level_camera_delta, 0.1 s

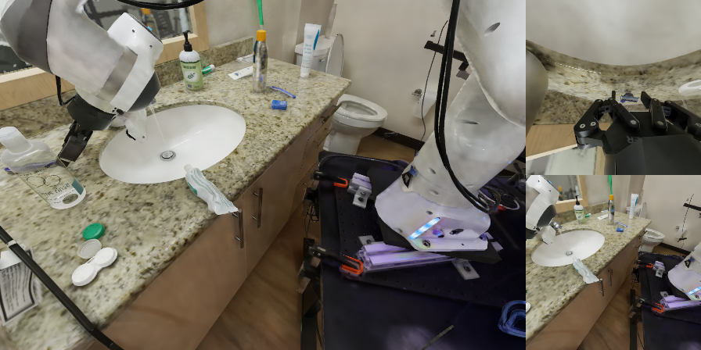R -441 334 375, -67 69 -27, 36 0 -93, 57. Camera 355, 3 71 70, 100 -5 0

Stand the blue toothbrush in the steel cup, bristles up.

R545444513500501497499
